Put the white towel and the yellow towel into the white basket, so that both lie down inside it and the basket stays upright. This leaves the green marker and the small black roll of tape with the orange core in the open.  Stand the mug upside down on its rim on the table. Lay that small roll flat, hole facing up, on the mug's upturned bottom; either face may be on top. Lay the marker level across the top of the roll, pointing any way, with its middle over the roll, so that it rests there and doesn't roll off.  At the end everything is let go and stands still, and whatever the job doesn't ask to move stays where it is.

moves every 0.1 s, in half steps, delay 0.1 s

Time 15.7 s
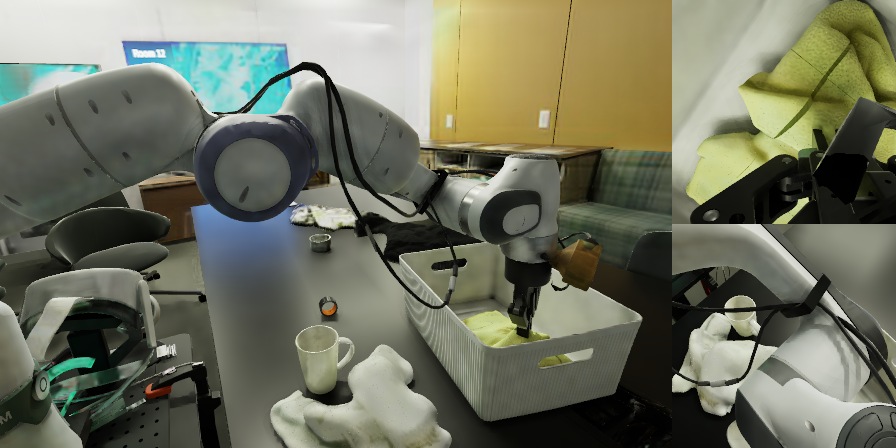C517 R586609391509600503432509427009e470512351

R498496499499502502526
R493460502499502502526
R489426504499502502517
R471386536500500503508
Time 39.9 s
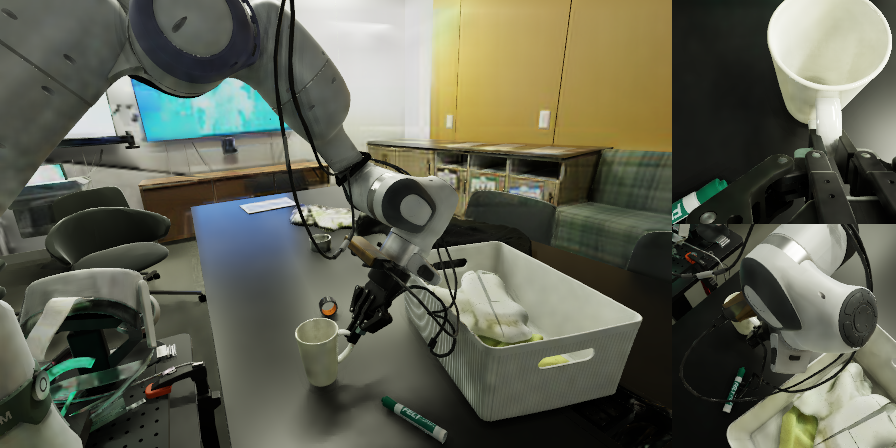C517 R499604391446582481474505596014e452474360

R478446447473544448490
R472466442471546444490
R472474439469546442490
R473474440469548442490
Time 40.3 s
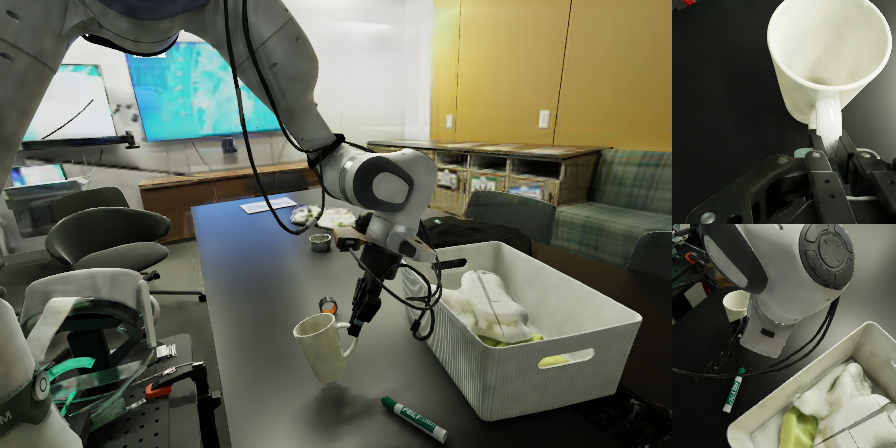C517 R500601385465592481502521598014e441462358

R476470443471548444490
R480468445472548442490
R484468446473548440490
R484470449473546440490
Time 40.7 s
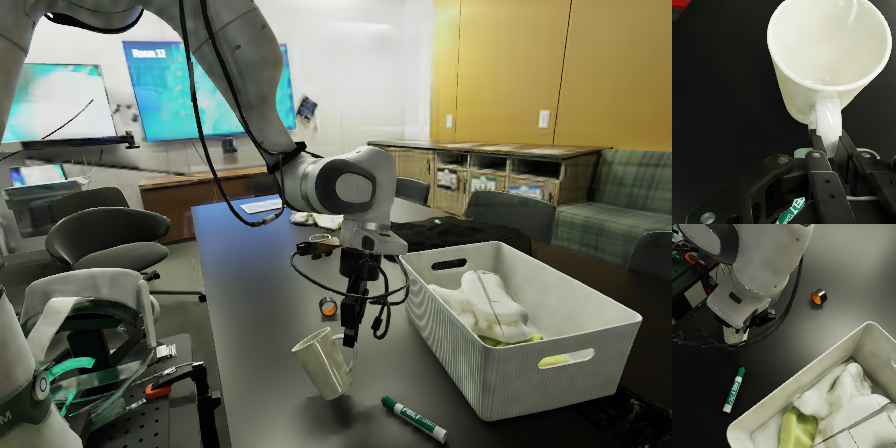C517 R498601378487595472534531589014e432455358

R486472450475546442490
R486472453475546442490
R491472454475548442490
R494474457476548440490
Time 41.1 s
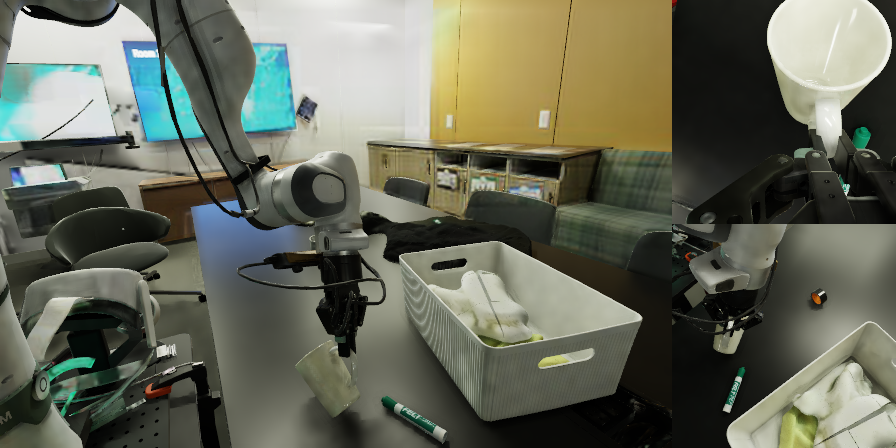C517 R497601372503592460560530574014e426452360

R497474459476546440490
R500478459476546440490
R502480458475544444490
R506482457473542448490
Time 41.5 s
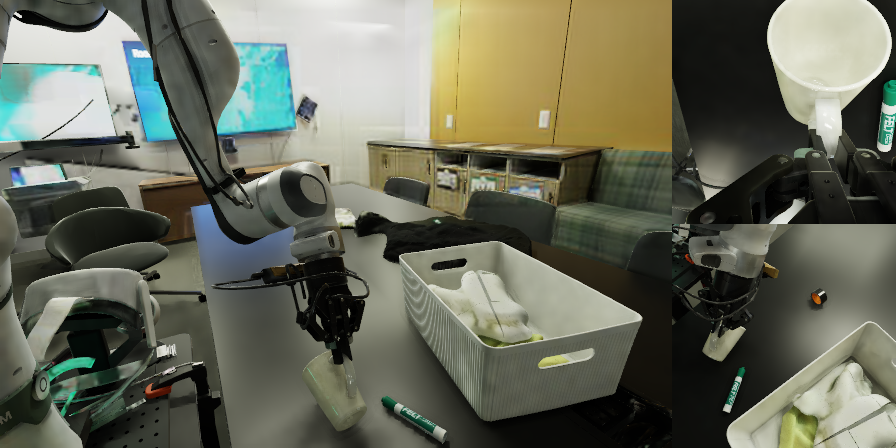C517 R495600365518582446586514550014e421453365

R510480462475532457490
R514478470479524465490
R521474481483512476490
R523472487488506486490
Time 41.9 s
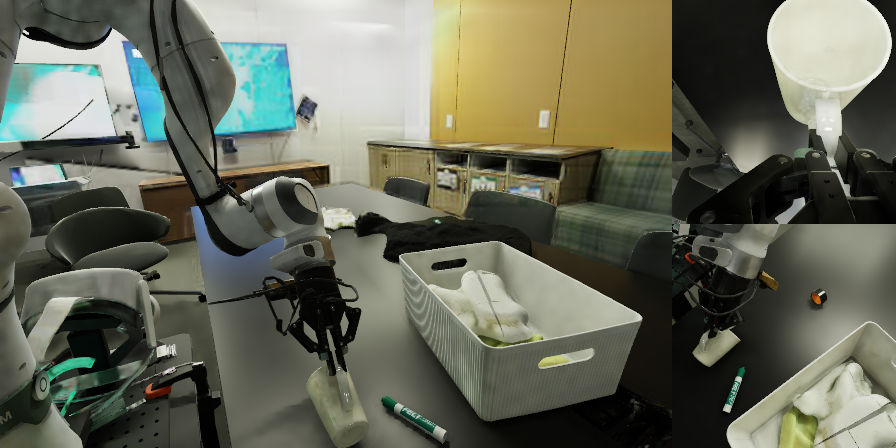C517 R493601361521574437594503535014e419455370

R523470493489500491490
R522468495491500493490
R519468495491498495490
R519470495491498495490
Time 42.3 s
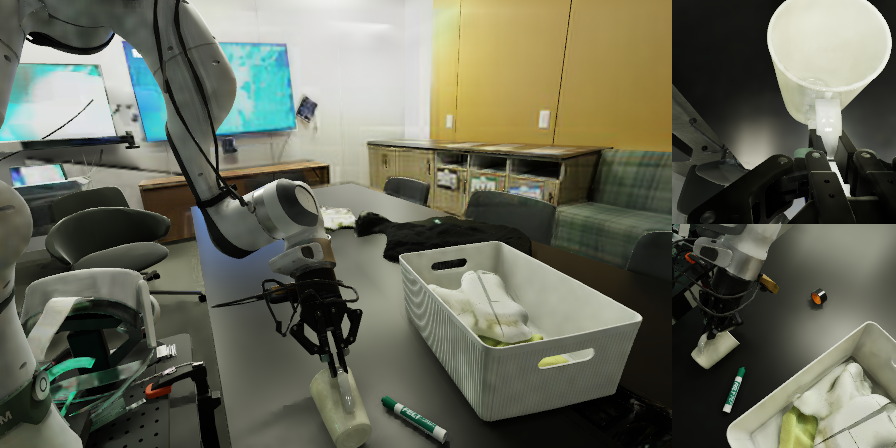C517 R494601360522573436594501533014e418456371

R515474497494498495490
R508482499
R500490500
R497496500
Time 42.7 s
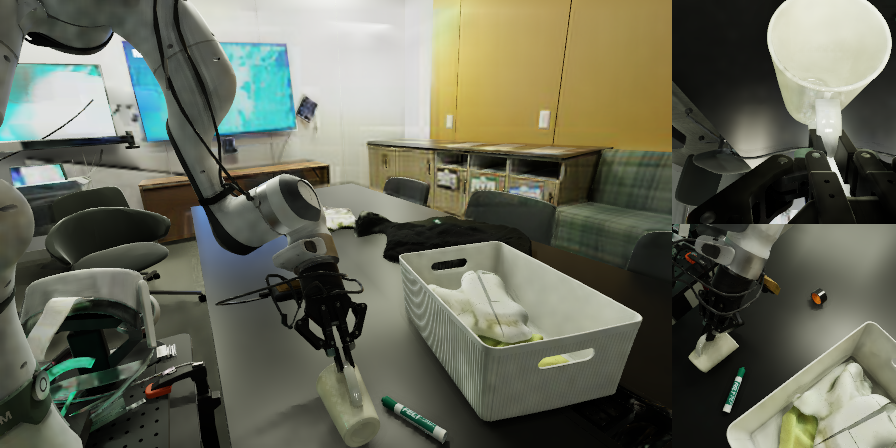C517 R497598360524570433594500534014e418456372

R496498499
R496498499
R496498499
R496498499
R496500499
R496500499
R497502498
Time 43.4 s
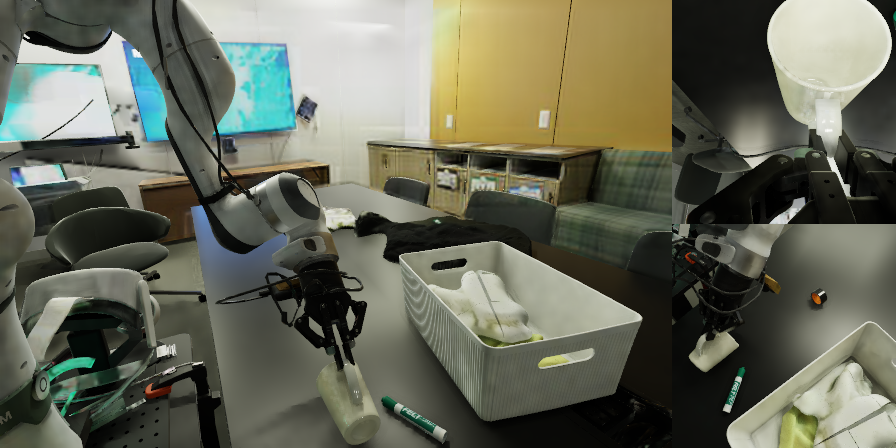C517 R497597360525570433594499534014e417456371

R497502498
hold
hold
hold
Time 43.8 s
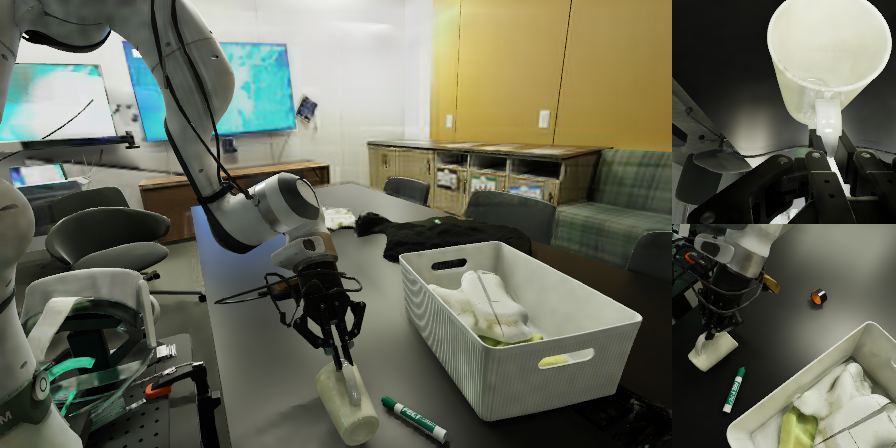C517 R496597360524570433594500534014e417456371

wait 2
R499512504
R499524507503500502490
R498530509
R499538507
R501538508
R502538507
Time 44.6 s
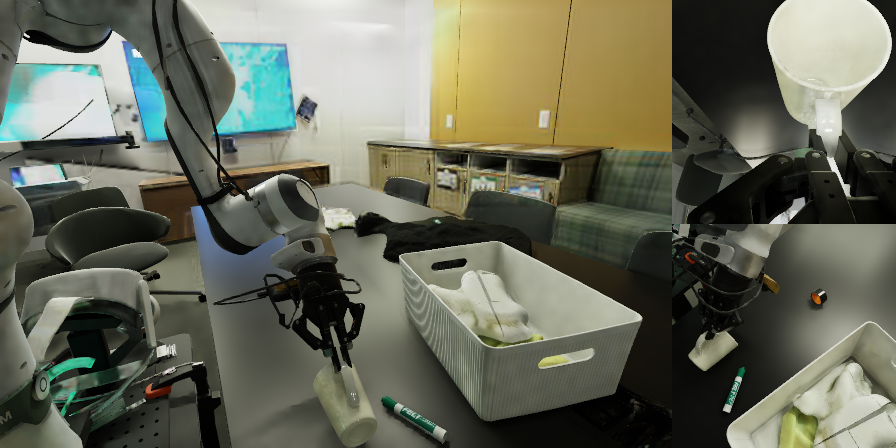C517 R496599360524571433594501534014e418456371

R502534507
R504530508
R504526508
R505524509
